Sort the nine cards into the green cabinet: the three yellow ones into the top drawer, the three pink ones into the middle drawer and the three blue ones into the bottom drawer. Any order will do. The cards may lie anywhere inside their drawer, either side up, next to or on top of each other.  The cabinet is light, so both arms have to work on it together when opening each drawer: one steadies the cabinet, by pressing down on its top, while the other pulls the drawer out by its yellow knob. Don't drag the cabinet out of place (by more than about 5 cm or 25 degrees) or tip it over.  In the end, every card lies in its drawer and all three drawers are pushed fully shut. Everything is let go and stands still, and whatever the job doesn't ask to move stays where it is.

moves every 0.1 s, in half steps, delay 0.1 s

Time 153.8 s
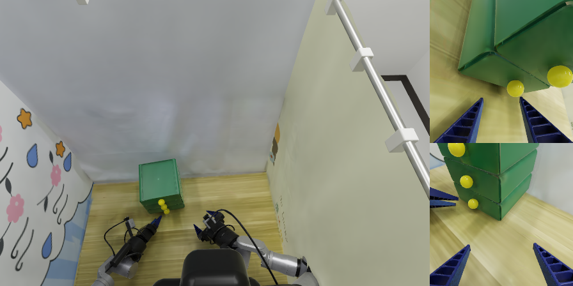C560 R480812326436545562570500572086e584762259 L427830330536544582564424513051e380753229

L499488466
L492486475
L488480479
L488482479
L492484483
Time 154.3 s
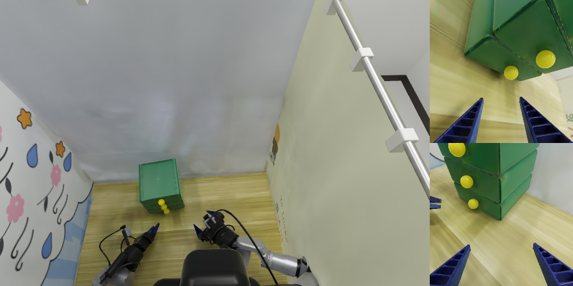C560 R480812326436545562570500572086e584762259 L425826321536544582564424513051e378749220

L493488487
L493490489
L495490491
L495492493
L495492493
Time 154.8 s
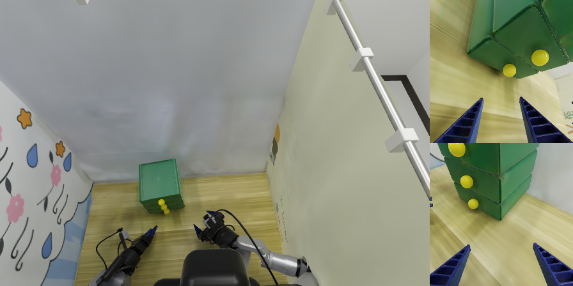C560 R480812326436545562570500572086e584762259 L423823318536544582564424513051e376745218

L495492491
L497494494
L498496498
hold
hold
